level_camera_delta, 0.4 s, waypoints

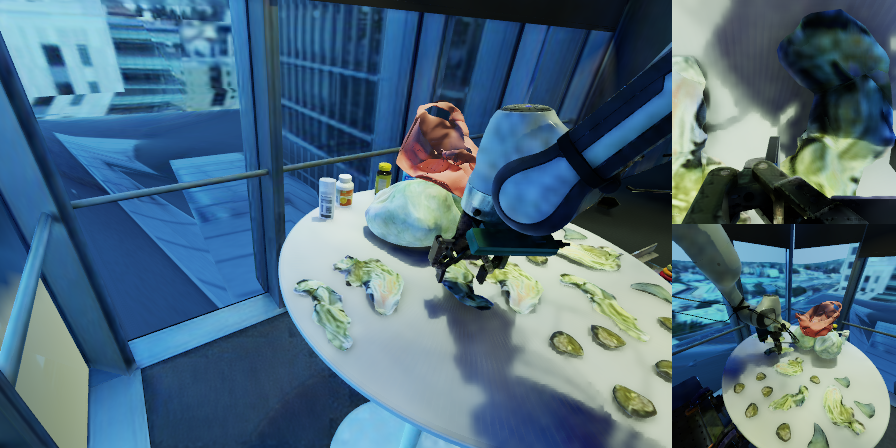R 270 408 525, -2 99 11, -100 -1 -4, 81. Camera 444, 2 48 88, 100 -5 0

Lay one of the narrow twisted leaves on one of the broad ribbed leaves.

R444481513500567498499
